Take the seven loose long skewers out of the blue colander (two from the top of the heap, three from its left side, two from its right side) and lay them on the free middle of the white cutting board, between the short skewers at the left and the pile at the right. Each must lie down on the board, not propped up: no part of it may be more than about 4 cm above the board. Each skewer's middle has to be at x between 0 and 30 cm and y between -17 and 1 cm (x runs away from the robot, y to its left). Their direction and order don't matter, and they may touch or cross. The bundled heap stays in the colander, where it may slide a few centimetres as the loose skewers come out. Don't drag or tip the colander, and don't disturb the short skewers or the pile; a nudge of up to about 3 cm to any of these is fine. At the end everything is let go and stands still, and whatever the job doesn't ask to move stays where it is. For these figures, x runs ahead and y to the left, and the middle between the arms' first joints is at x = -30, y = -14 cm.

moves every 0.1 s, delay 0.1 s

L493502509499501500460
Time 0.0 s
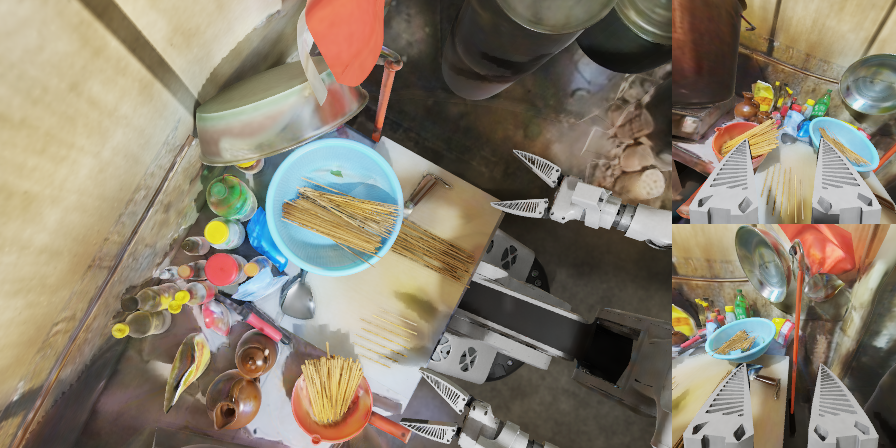C586 R593788297416540536540500592119e732743214 L537782176413534535525470592119e694746128

L487504518498502499460
L481504526497503499460e463542483
L478502530497503499460e453547482
L477502534496505499460
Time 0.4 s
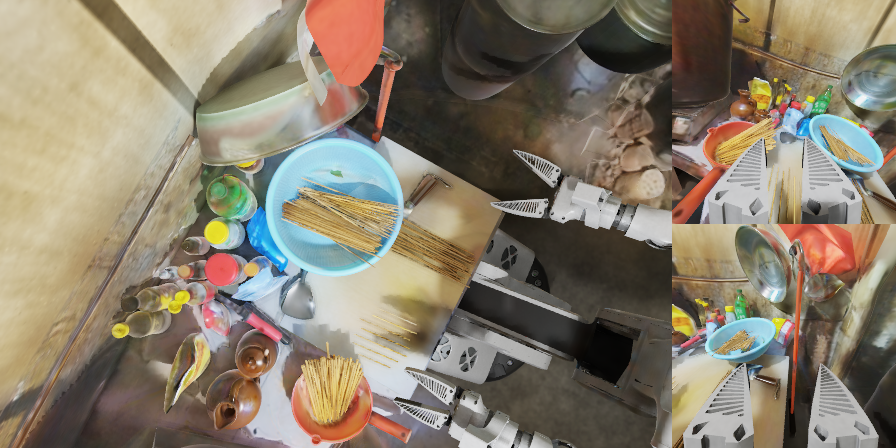C586 R593788297416540536540500592119e732743214 L533784181414537535526472593067e688754126

L484500523498503500473
L484499522498502501488
L481505525497503499500e456531506
L477504529496504499500e446534510
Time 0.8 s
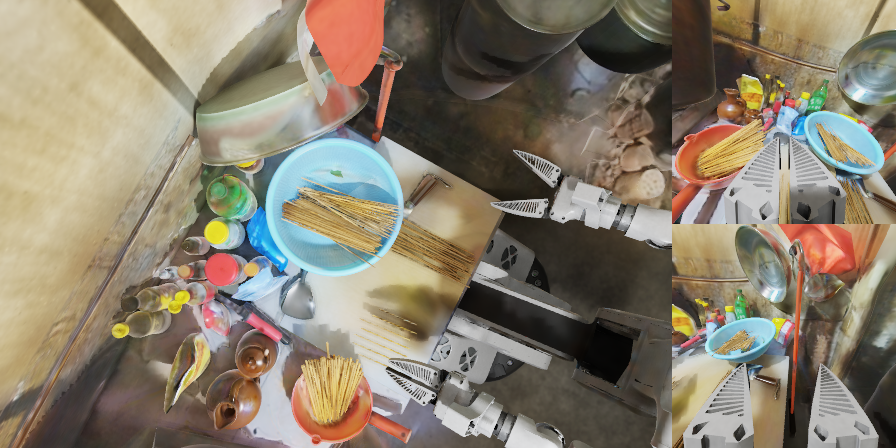C586 R593788297416540536540500592119e732743214 L525786193416540537530476592015e670770126

L483500521497503500500
L483500521498502500500
L480504525497502499500
L477504530496503499500
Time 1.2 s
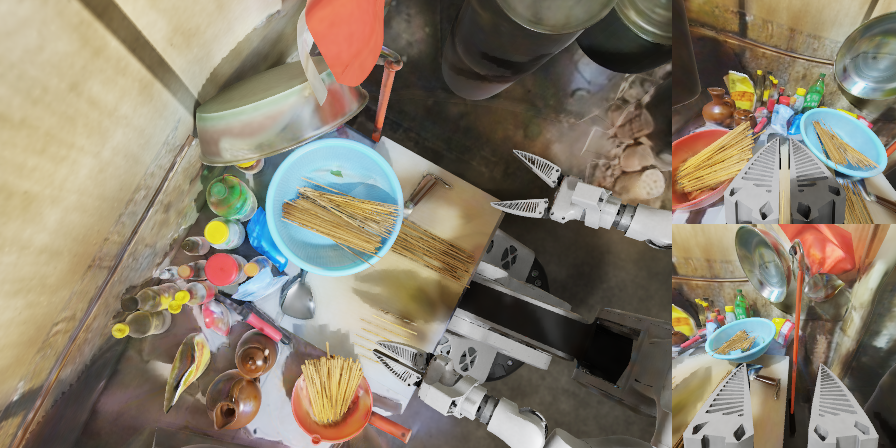C586 R593788297416540536540500592119e732743214 L518788203419543539533479592015e654780130

L483501520497502500500
L484501520498502500500e467508509
L483505526497503499500e461508512
L481505532496504499500
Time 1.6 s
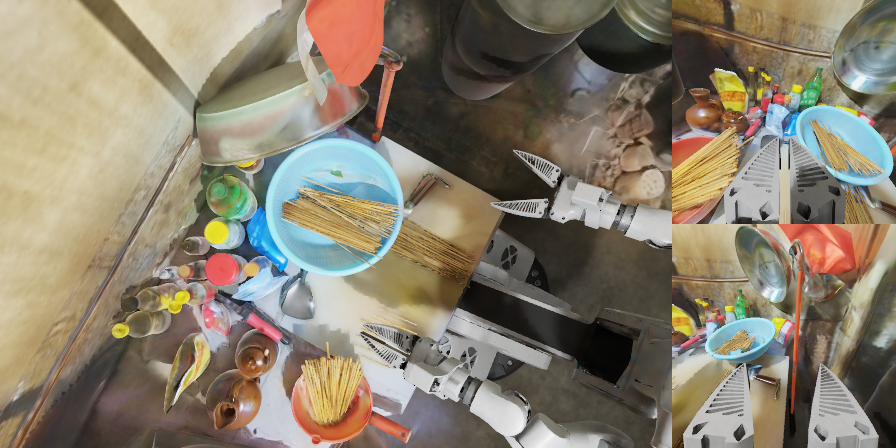C586 R593788297416540536540500592119e732743214 L512789210420545540535482592015e641785136

L486501522497502499500
L487502521497502499500
L485505528497502499500e469501516
L483505532497503499500
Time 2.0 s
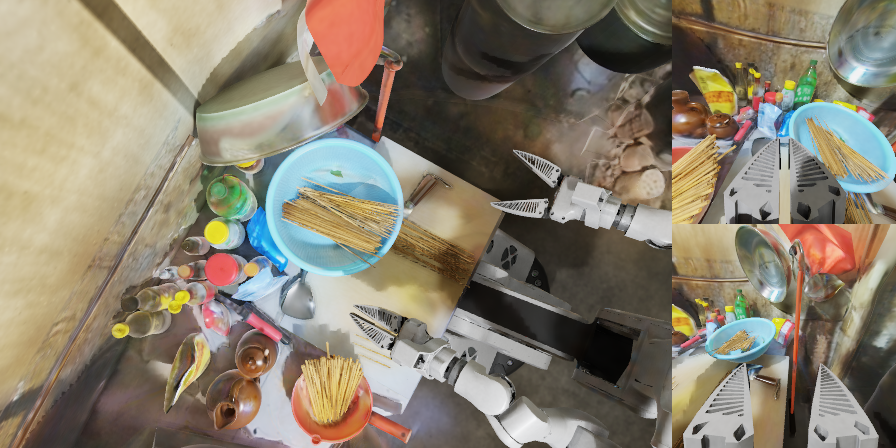C586 R593788297416540536540500592119e732743214 L506792222423549541539486591015e627787143

L488502522498502500500
L490502523497502499500
L489505529497503499500
L487505535497503499500
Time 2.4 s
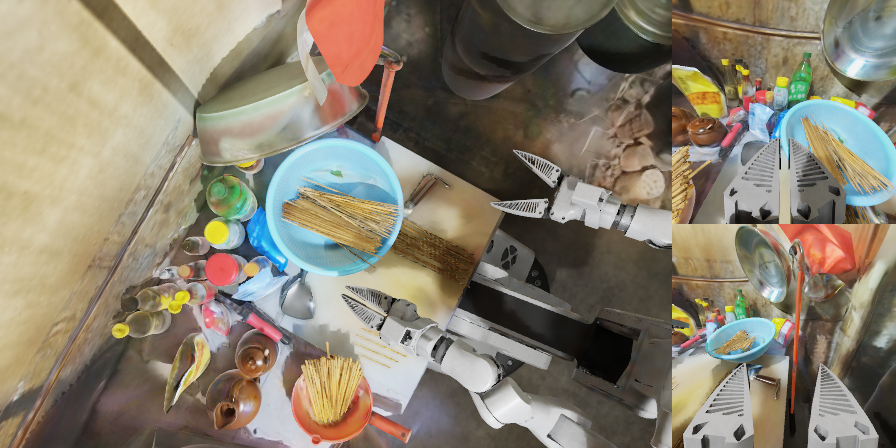C586 R593788297416540536540500592119e732743214 L502794231425552541541488590015e617786148

L489503522
L491501523498502499500e477494511
L491505530496503499500e472492513
L489505535496503499500
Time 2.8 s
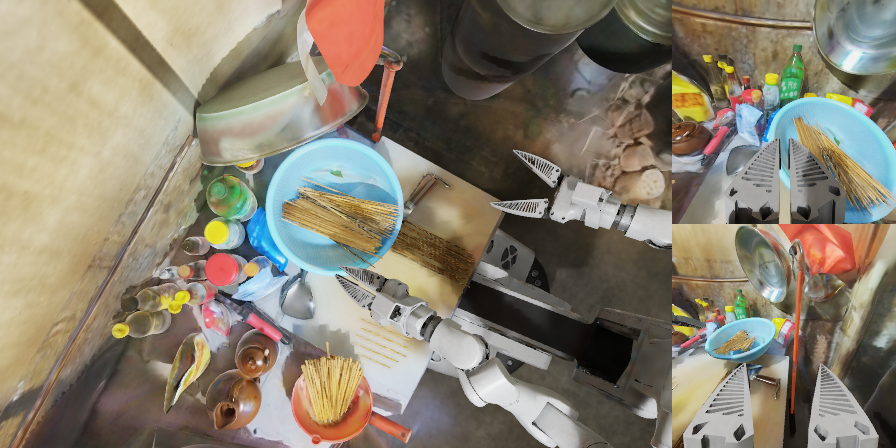C586 R593788297416540536540500592119e732743214 L498797244428555542545491589015e608784155

L492502523
L493501525498502499500
L493505531497503499500
L493505536497503499500e474486516
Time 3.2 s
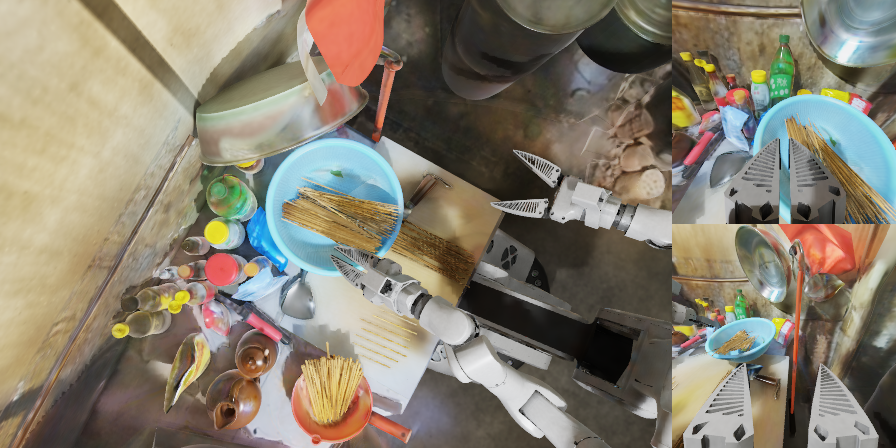C586 R593788297416540536540500592119e732743214 L496799256431558542548494587015e599781162

L494502523e479489508
L492502522497502500500
L492505530496503499500
L492504537497503499500
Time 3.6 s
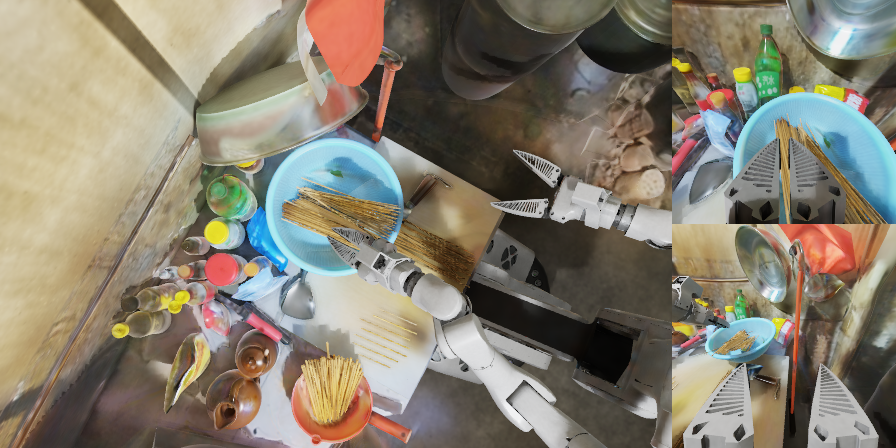C586 R593788297416540536540500592119e732743214 L494802267433561542551497586015e591776167

L494500525
L494503522498502500500
L493508523498502499500e477482507
L492506523498502499500e476481506
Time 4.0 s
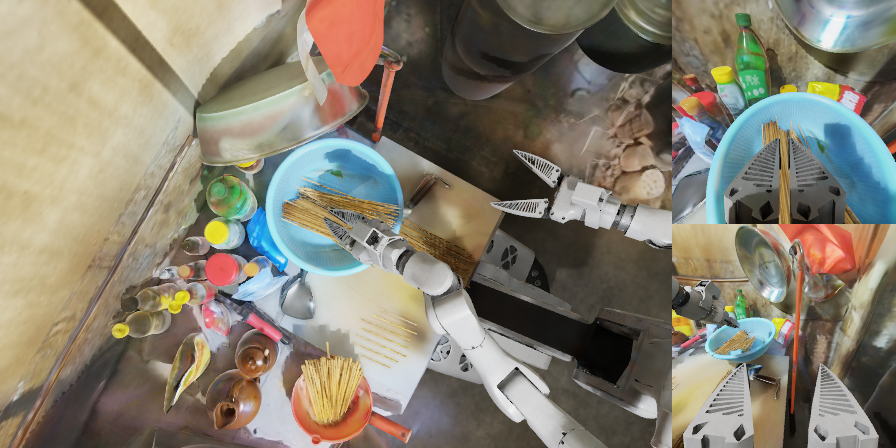C586 R593788297416540536540500592119e732743214 L492805278436564542554499584015e585771173

L488504514
L494502510
L496504507
L495506504e490494497
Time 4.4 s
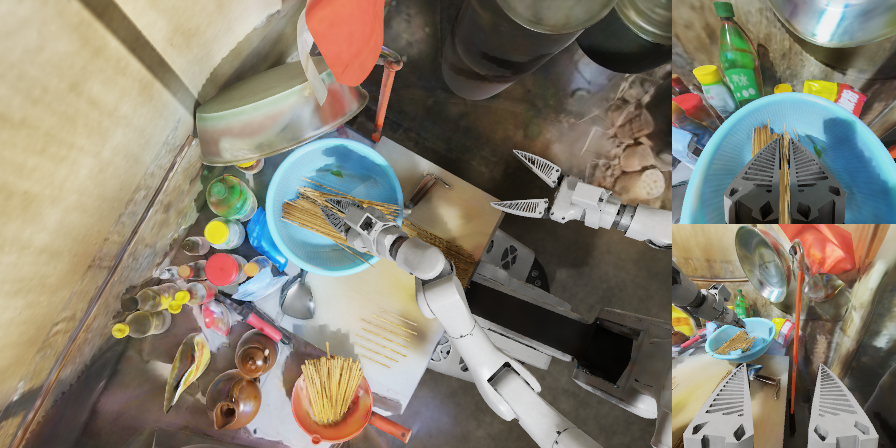C586 R593788297416540536540500592119e732743214 L489807284437565542555500584015e579765175

L494507503e489493496
L491506499
L494505500
L497504502
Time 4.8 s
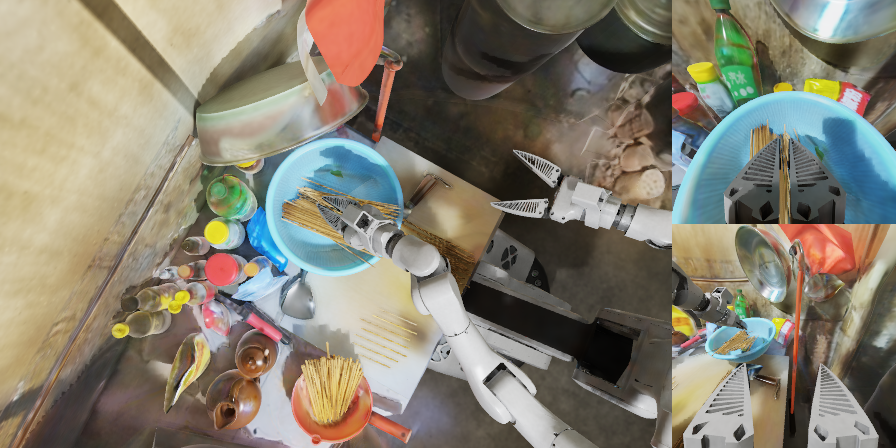C586 R593788297416540536540500592119e732743214 L488810285436565542555500584015e577764175

L497504502
L497504501
L496504501
L497502500e495496498
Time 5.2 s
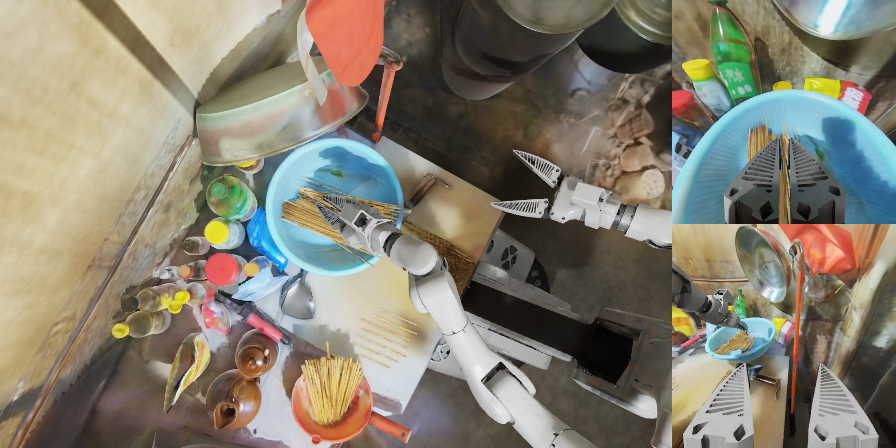C586 R593788297416540536540500592119e732743214 L487812286437565542555500583015e576763175

Le495497498
L497500498
hold
hold
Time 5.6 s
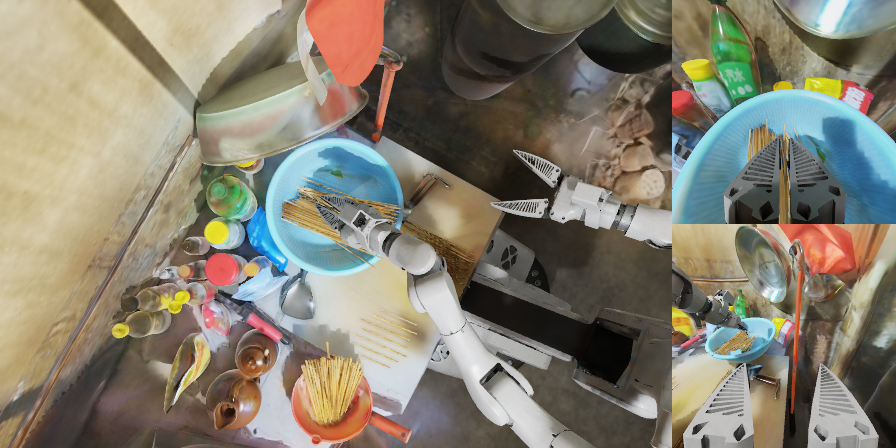C586 R593788297416540536540500592119e732743214 L486812286436565542555500583015e575762174

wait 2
L493508506
L487515512
L488513509
L493508506
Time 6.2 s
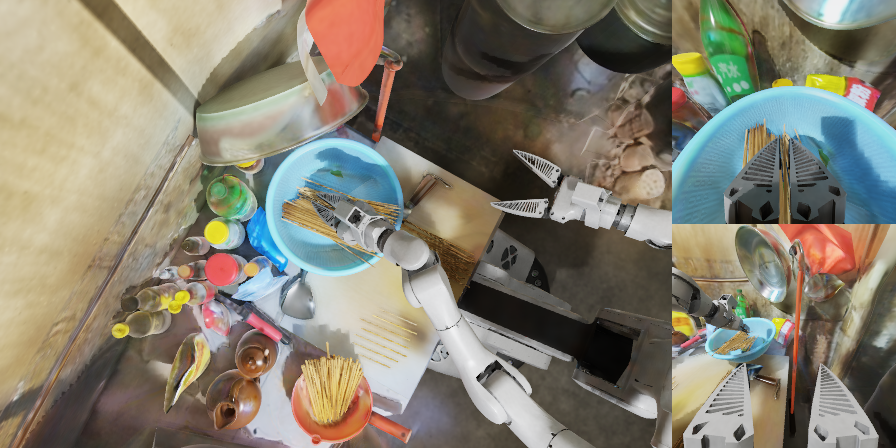C586 R593788297416540536540500592119e732743214 L483816288437565542555500584015e573760176

L497506503
L499504502
L500502501
L500501501
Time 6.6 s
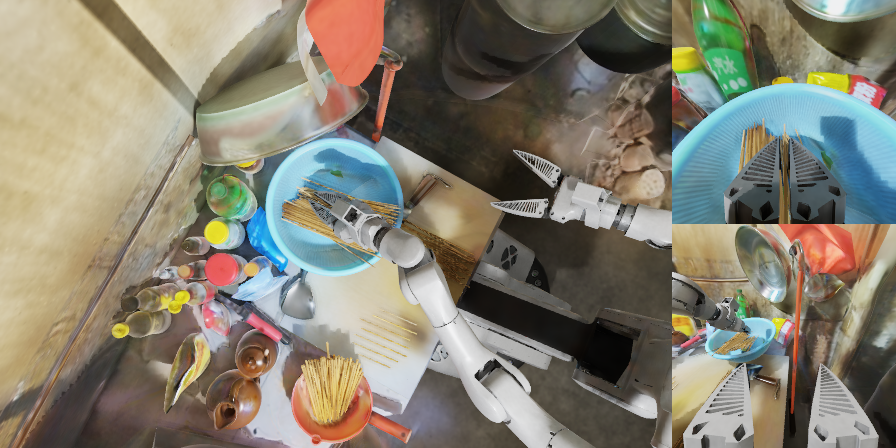C586 R593788297416540536540500592119e732743214 L482819289436565542555500584015e572759177

L500501501499500500485
L501501501499500500485
hold
hold
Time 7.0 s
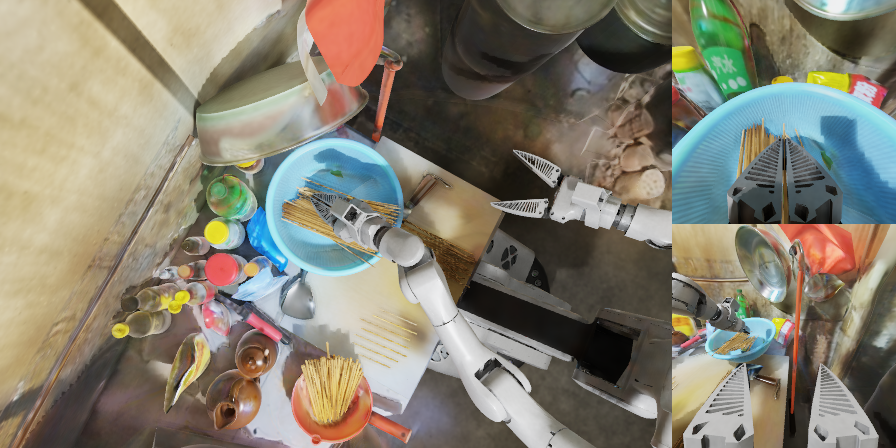C586 R593788297416540536540500592119e732743214 L482819289436565541555500584003e572758177

hold
L501491500
L501482499
L501477500
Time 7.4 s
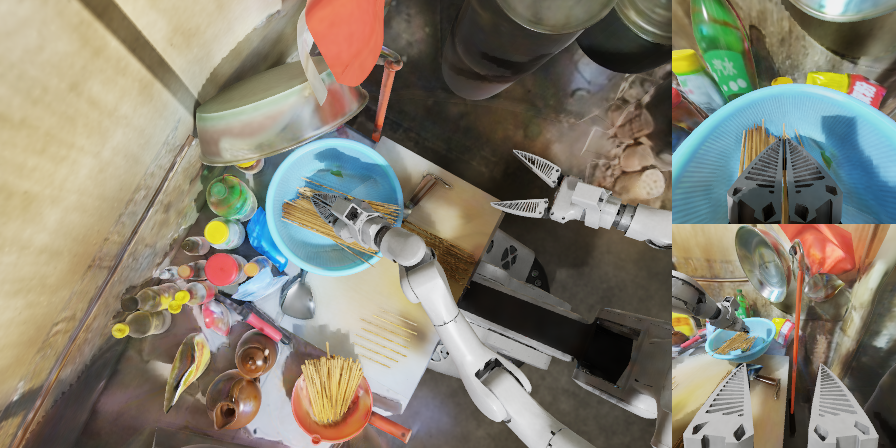C586 R593788297416540536540500592119e732743214 L482818289436565541555501584003e572758177

L501476501
L501485501
L500494501
hold
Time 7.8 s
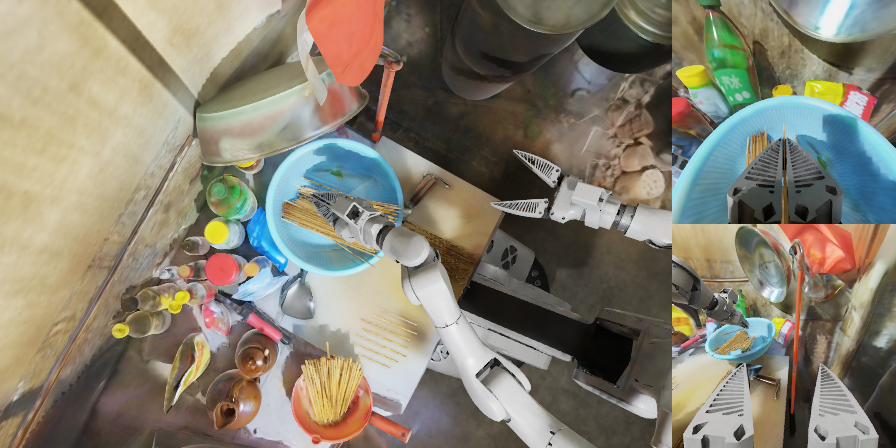C586 R593788297416540536540500592119e732743214 L483810289436565541555501584003e572758177

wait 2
L506491492503498501497
L512484483504496501497
L519491474505495501497
L522497471505495502497
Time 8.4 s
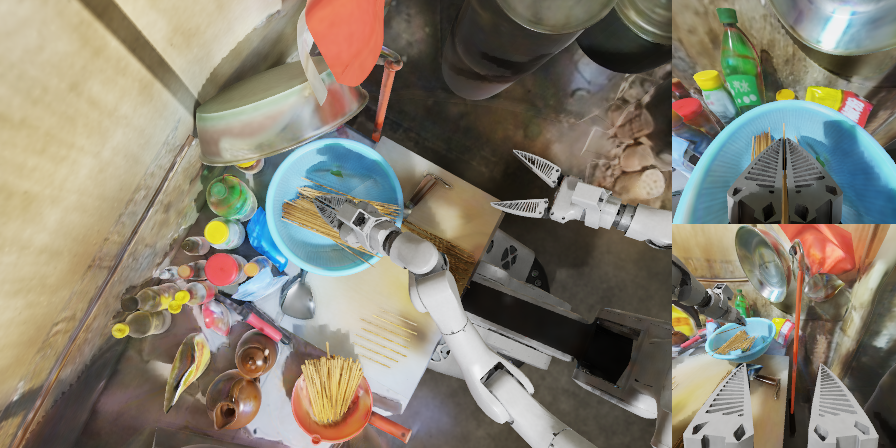C586 R593788297416540536540500592119e732743214 L485805285433562541552498586003e576763174

L523502469505495501497
L523506468505495501497
L523509468504494501497
L523510468504494502497e543525479
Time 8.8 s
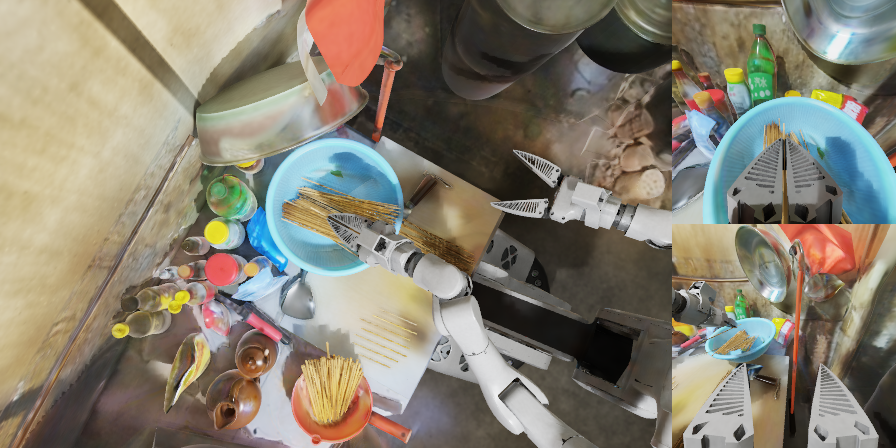C586 R593788297416540536540500592119e732743214 L494804273429557541546493589003e588775165

L515507481503497501497e532516489
L517508482504497500497
L518505475505495501497
L522508469505495502497
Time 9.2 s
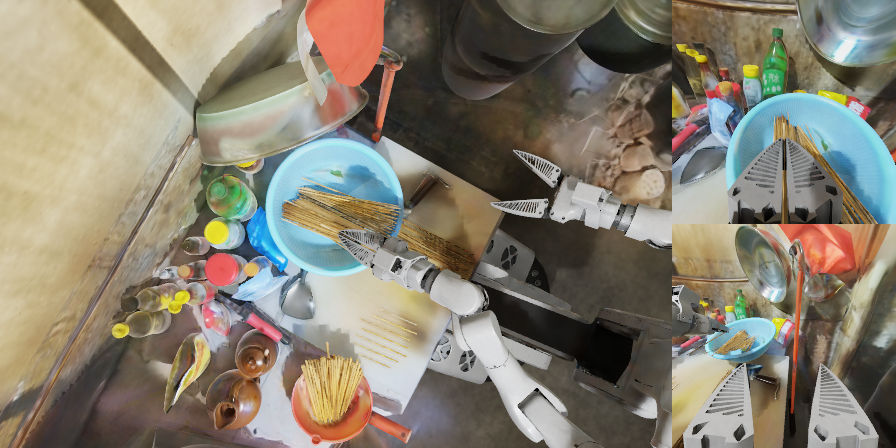C586 R593788297416540536540500592119e732743214 L499805265426554540541490591003e600781160

L515507480502497501497
L516507481502497501497e532507489
L518504475504495502497e541507484
L524508471506495501497
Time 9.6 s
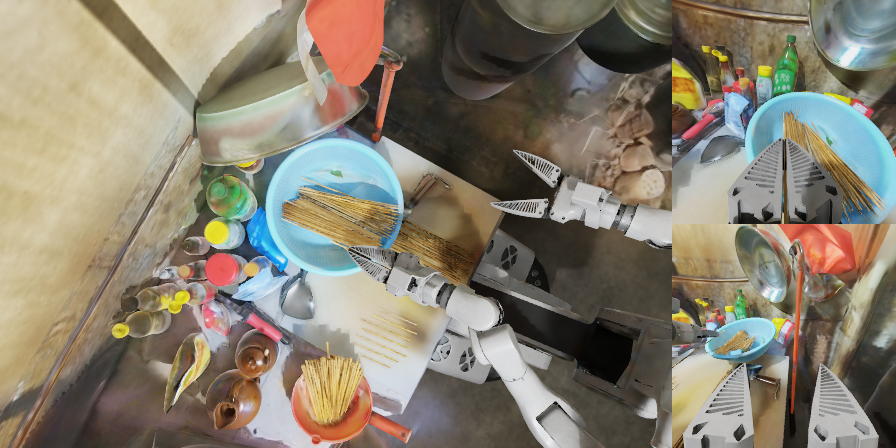C586 R593788297416540536540500592119e732743214 L506807254421549538535486592003e613785151

L515507481503497501497
L516507481502497501497
L519504476504496502497
L524507470505495502497e541497475
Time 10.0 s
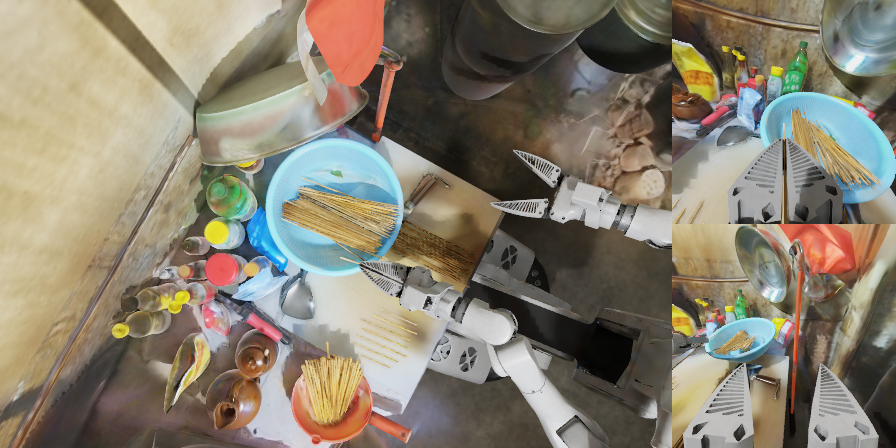C586 R593788297416540536540500592119e732743214 L513808245418545536530481593003e625787143

L516506482503497501497e528497486
L515515485502497500497
L514520481503496501497
L518526479504497501497
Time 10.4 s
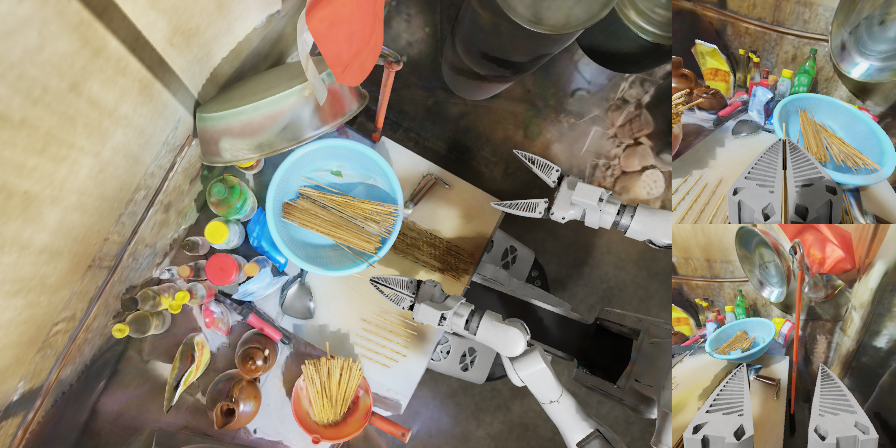C586 R593788297416540536540500592119e732743214 L519811237415542533525476594003e636785136

L513532487
L506537492
L502534495
L501522497
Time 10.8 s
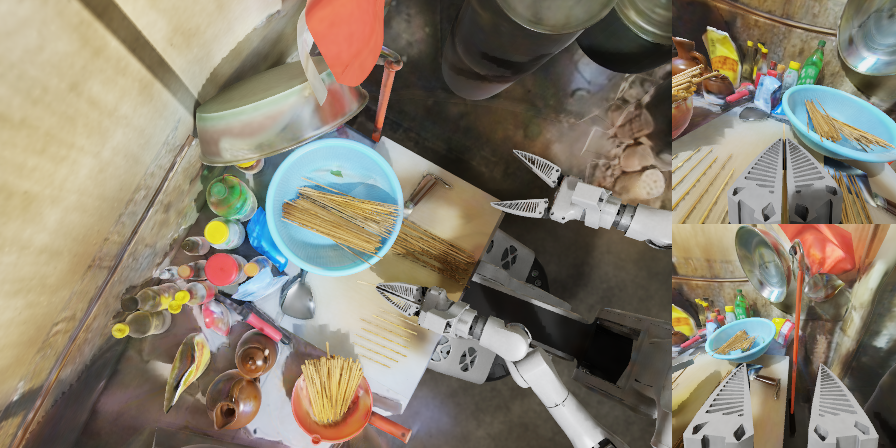C586 R593788297416540536540500592119e732743214 L523824233415540533524473593003e641784131

L500518498
L499517499
L498515499
L498511499
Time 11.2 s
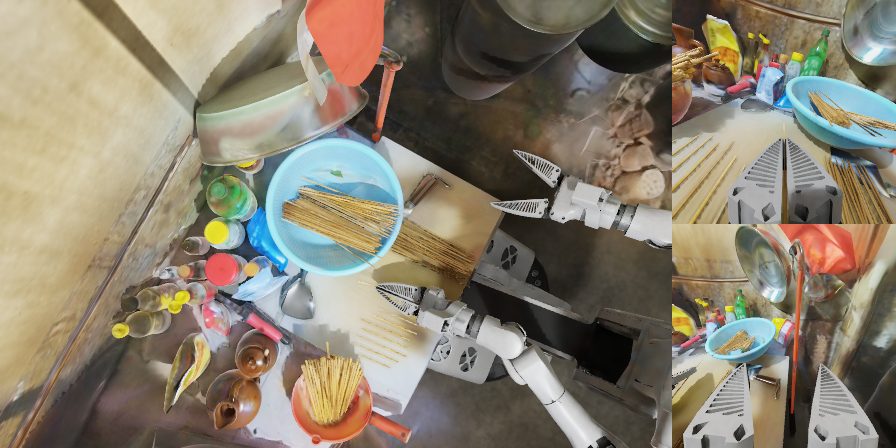C586 R593788297416540536540500592119e732743214 L524832232415541533524474594003e641784131

L498507499e503501505
L498505500e503501505
L500506500
L500505500
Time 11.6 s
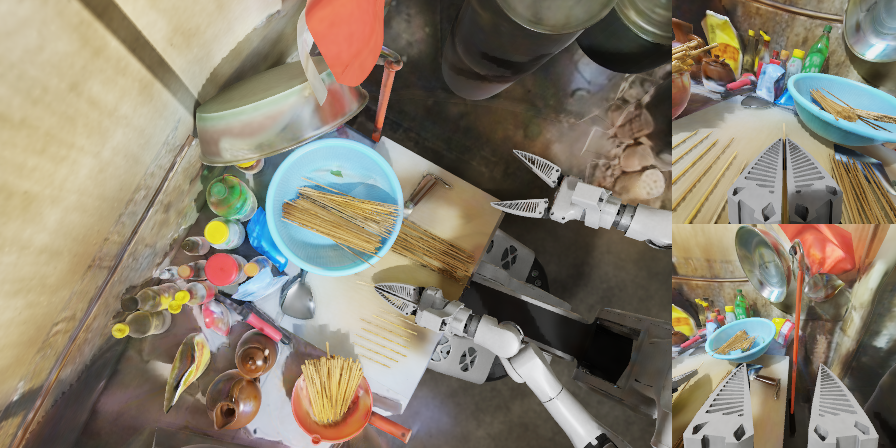C586 R593788297416540536540500592119e732743214 L523836232415541533524474594003e641784132

L499504500
L499504500
L499504500
L498502500
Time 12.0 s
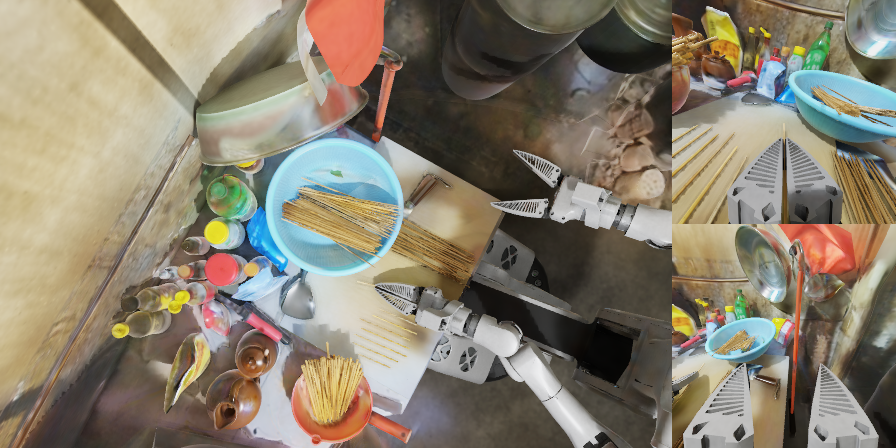C586 R593788297416540536540500592119e732743214 L524838232415541533523474594003e641784132

L498500500500500501514
L498499500500500501511
L499499500500500500509
L499498500
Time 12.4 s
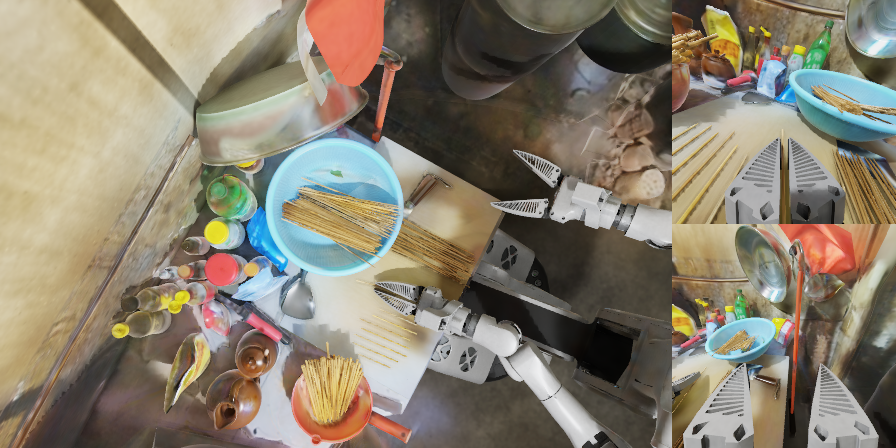C586 R593788297416540536540500592119e732743214 L523839232415541533523474594012e641784132

hold
hold
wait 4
L500488500498501500500
L500475500497501499500
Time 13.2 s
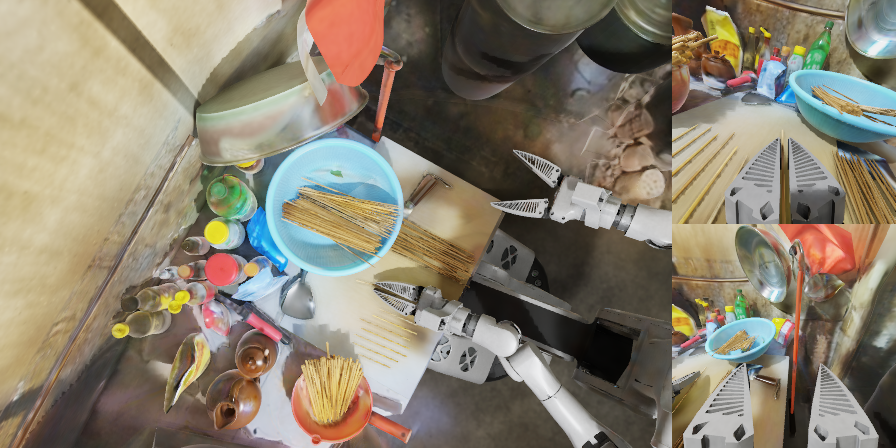C586 R593788297416540536540500592119e732743214 L523837232415541533524474594012e641784132

L500460499496502498500
L501451500495503497500
L494450506494504497500
L487452514493504497500
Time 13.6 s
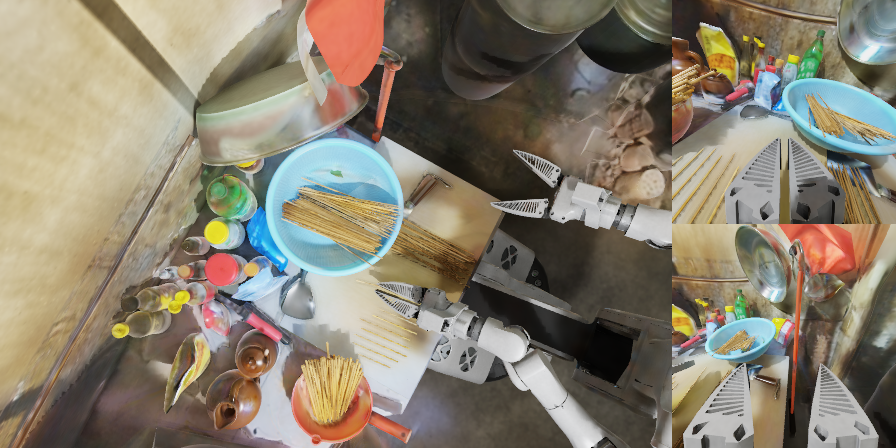C586 R593788297416540536540500592119e732743214 L523822233417546533526480594012e640784133

L479466522495503498500e473508538
L475480527497503499500e472506541
L474489527497502499500
L474491528496502498500
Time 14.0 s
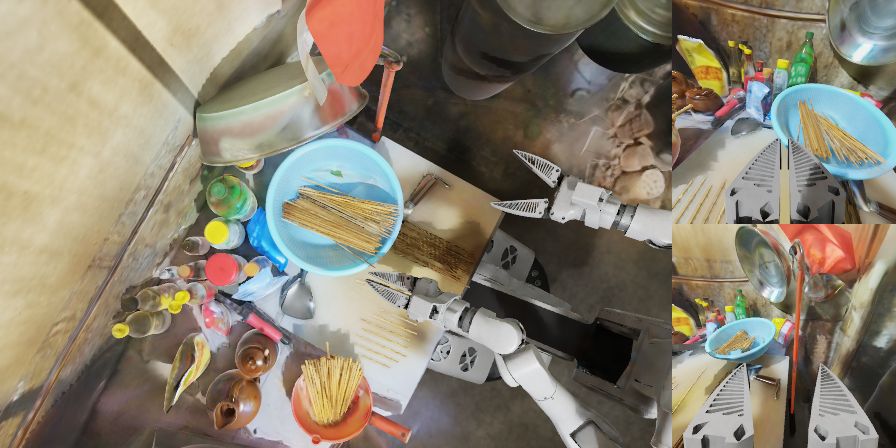C586 R593788297416540536540500592119e732743214 L516811241421551533530486594012e630786145

L473493528496502498500
L474493529497502499500
L474493529497502499500
L474493528497502498500
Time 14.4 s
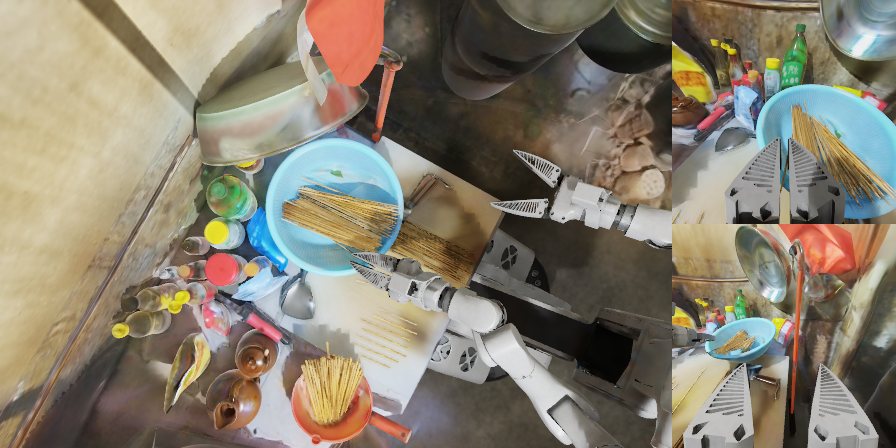C586 R593788297416540536540500592119e732743214 L506810251423555532532490594012e617785158

L475493528497502498500
L475493529497502499500
L475493529497502499500
L474492528496502499500e460479521
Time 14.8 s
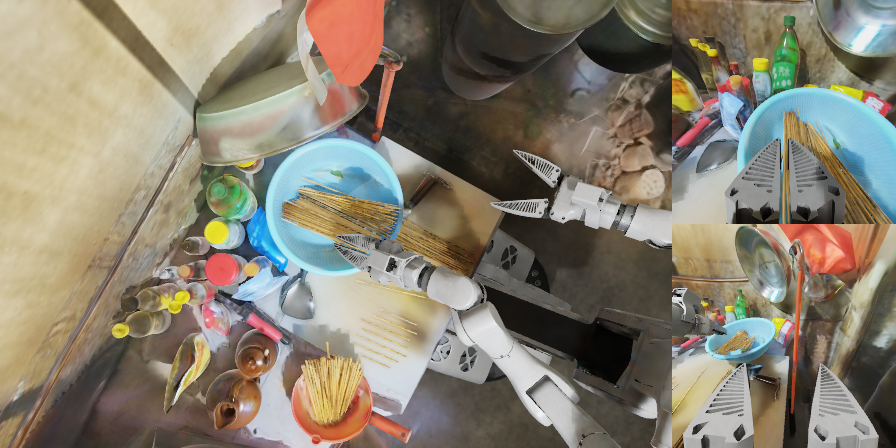C586 R593788297416540536540500592119e732743214 L496808262426559532535494594012e604780169

L474492529496503498500e459476520
L472491527496503499500
L474492528497502499500
L477495526498502499500
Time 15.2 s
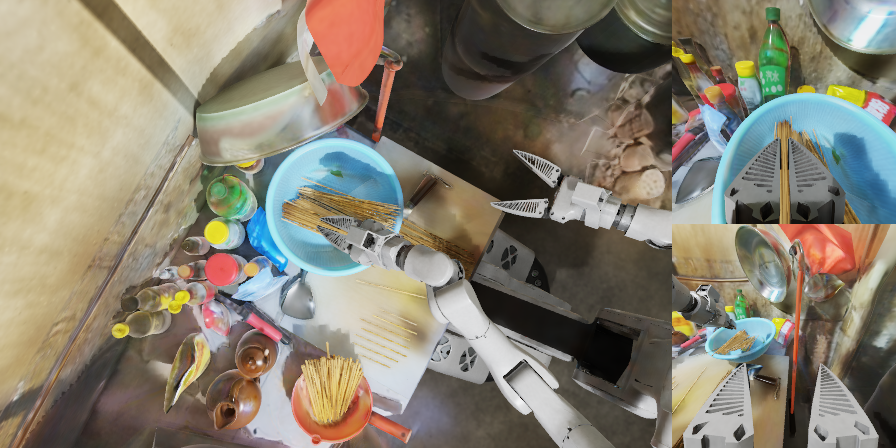C586 R593788297416540536540500592119e732743214 L487807271428562531538498593012e591772177

L479497521498501500500
L481499515498501500500e474476507
L484499512e477479504
L487498503
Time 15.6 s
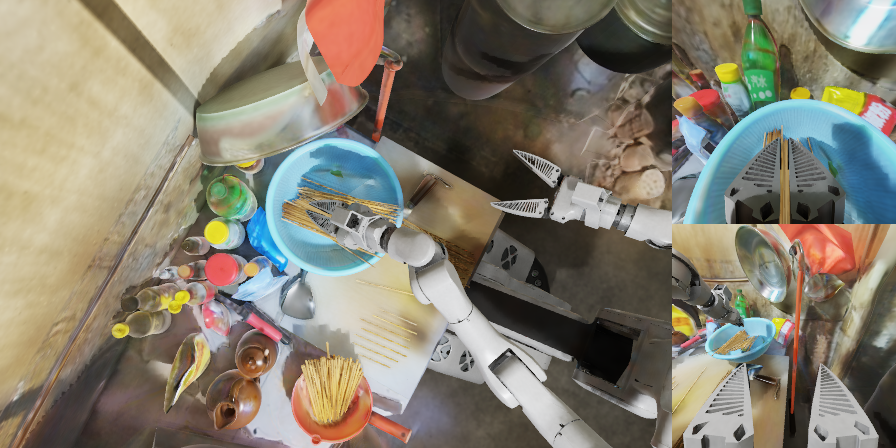C586 R593788297416540536540500592119e732743214 L479808281430565531540499592012e580762183

L492502502
L494506503
L494506502
L494504501e490492498
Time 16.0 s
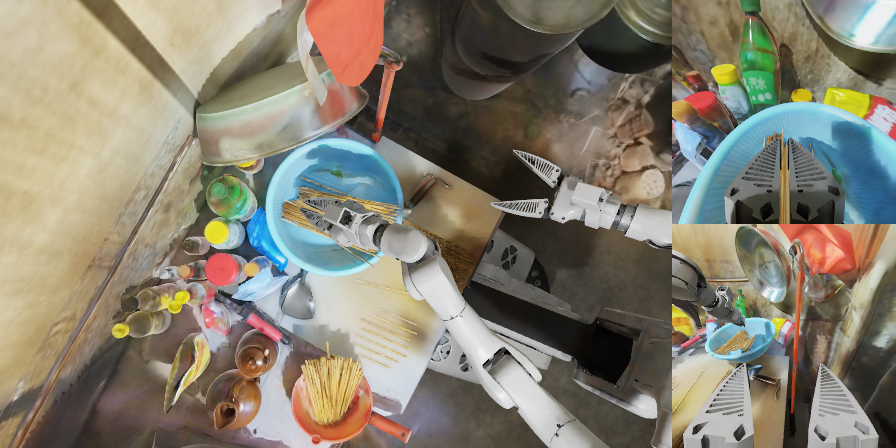C586 R593788297416540536540500592119e732743214 L476809282430565531540500592012e576759183

L494504501e489492497
L491503497
L493503499
L496504501
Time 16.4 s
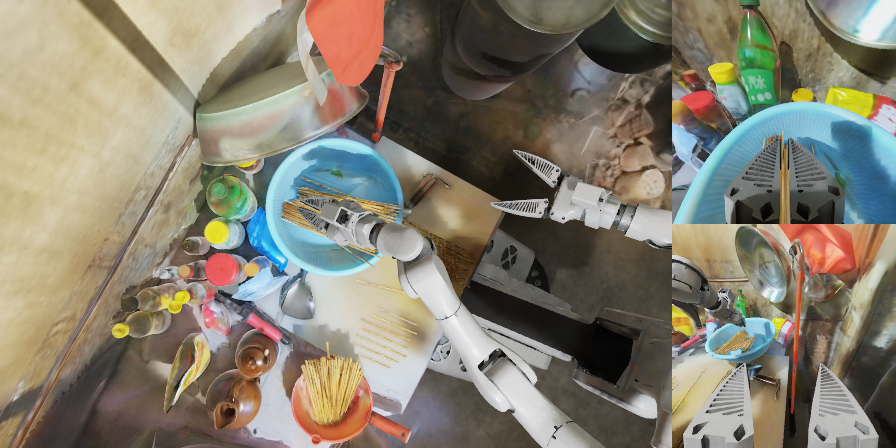C586 R593788297416540536540500592119e732743214 L474811283430565530540500592012e574757183

L497503501
L498501500
hold
Le496496499
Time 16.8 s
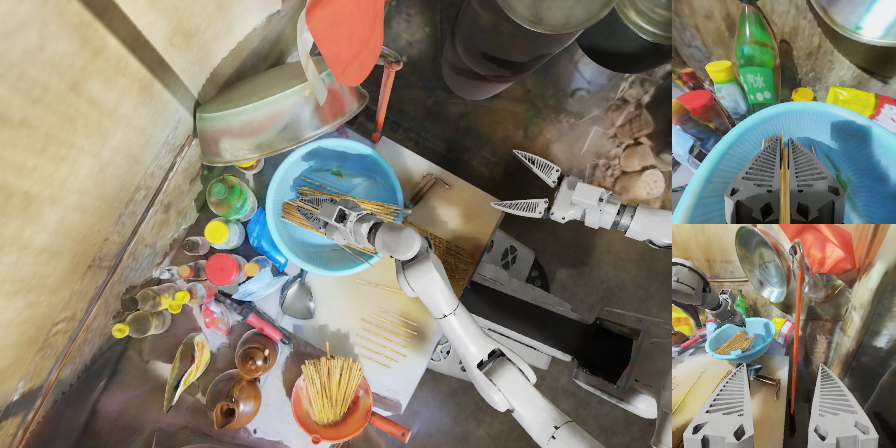C586 R593788297416540536540500592119e732743214 L474812283430565530540500592012e573756183

Le496496499
L496500497
hold
hold
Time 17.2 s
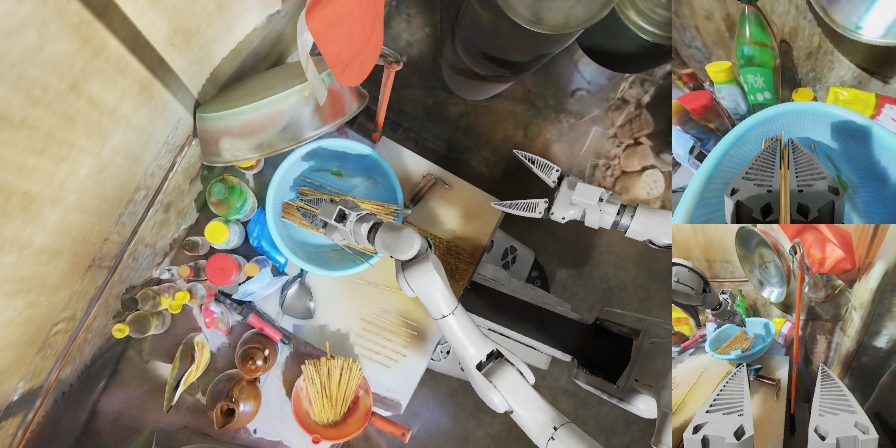C586 R593788297416540536540500592119e732743214 L474812283430565530540500592012e572755182

hold
hold
hold
L492507503
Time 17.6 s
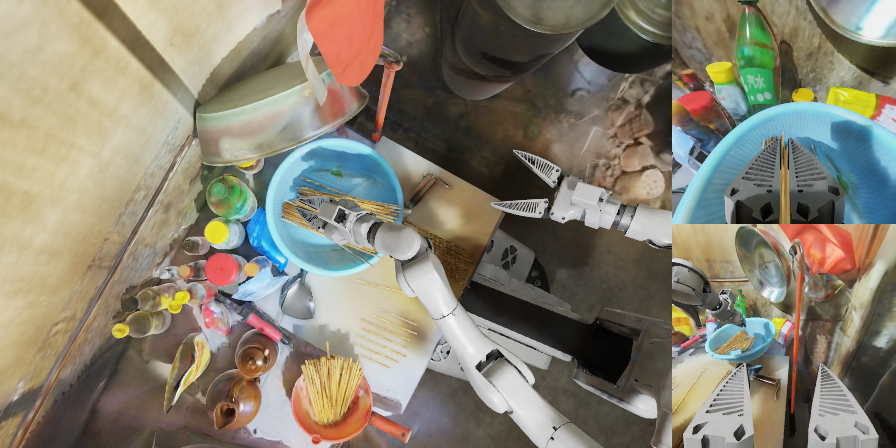C586 R593788297416540536540500592119e732743214 L473812283430564530540500592012e572755183

L484513505
L485511505
L491507505e491483507
L497505504
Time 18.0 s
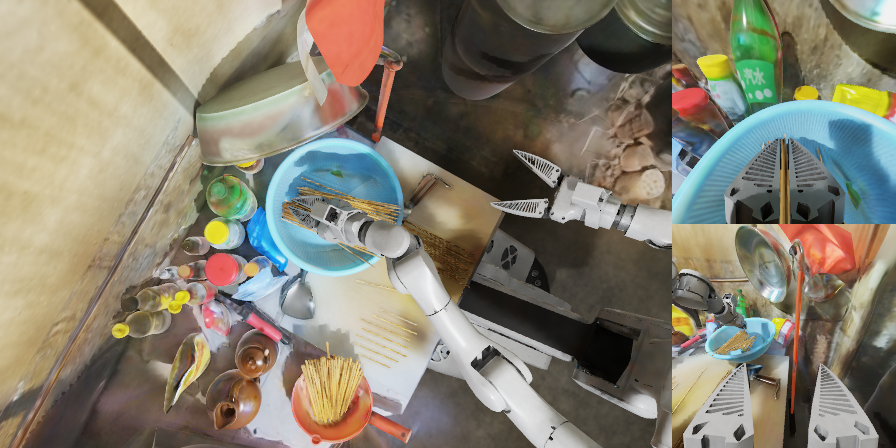C586 R593788297416540536540500592119e732743214 L469817285430565530540500592012e569750184

L495503498
L498502499
L500502501
L500501501500500500487
